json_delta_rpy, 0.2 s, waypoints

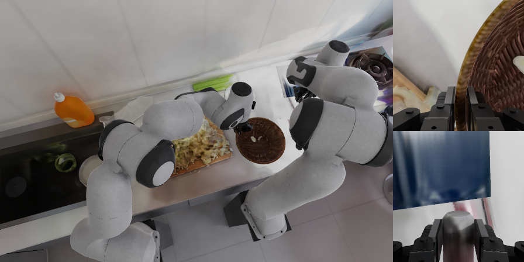R 368 -588 372, -4 1 -100, -26 -96 0, 26. L 326 -275 300, -10 -8 -99, -63 -76 13, 9. Camera -44 32 1372, 36 -11 -93, -28 -96 0

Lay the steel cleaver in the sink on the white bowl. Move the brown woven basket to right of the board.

{"right": {"position": {"x": 0.0, "y": -0.1, "z": 0.1}, "rotation": {"roll": 0.0, "pitch": 0.1, "yaw": -0.1}, "grip": 0.00}, "left": {"position": {"x": 2.0, "y": -11.3, "z": -23.2}, "rotation": {"roll": -0.5, "pitch": -1.2, "yaw": -0.5}, "grip": 0.00}}
